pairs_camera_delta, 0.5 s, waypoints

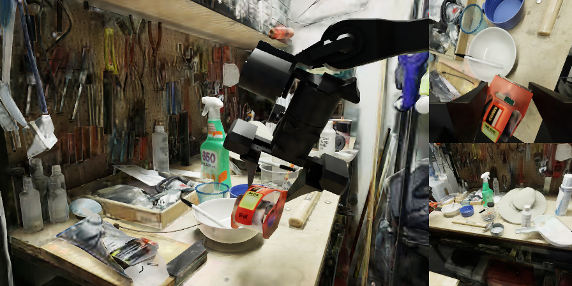R 89 75 481, -27 78 57, 92 38 -9, 55. Camera 290, -1 -98 -19

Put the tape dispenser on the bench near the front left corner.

position x=-4 y=+79 z=-23 rotation rx=-3.1 ry=-0.6 rz=+1.2 grip=-15
